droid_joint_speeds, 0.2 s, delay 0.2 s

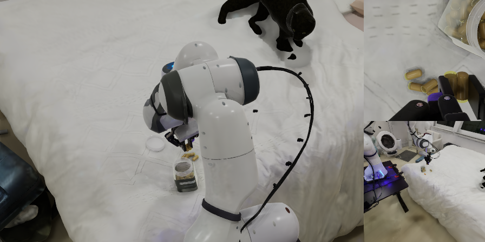R joints -5 32 -8 -117 -7 150 -10, 584 -146 132, 1 -13 -99, -7 99 -13, 19. Camera -607 420 1454, 67 -31 -68, -42 -91 0

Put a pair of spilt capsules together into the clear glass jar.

[0.10, -0.05, -0.03, -0.11, -0.07, 0.04, 0.10, 1.00]
